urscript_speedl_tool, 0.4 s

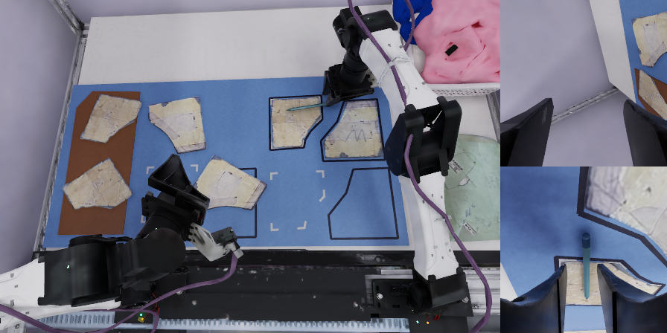R 152 816 471, -1 100 1, 14 1 -99, 28. L -172 589 194, 31 42 85, -27 90 -35, 65. Camera 849, -6 94 33, 100 7 0

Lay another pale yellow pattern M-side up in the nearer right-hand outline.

speedl(in_tool([-0.054, 0.056, -0.048, 0.25, 0.05, -0.62]), a=5) # right
rq_move(0) # right
speedl(in_tool([0.000, 0.000, 0.000, 0.00, 0.00, 0.00]), a=5) # left
rq_move(66) # left
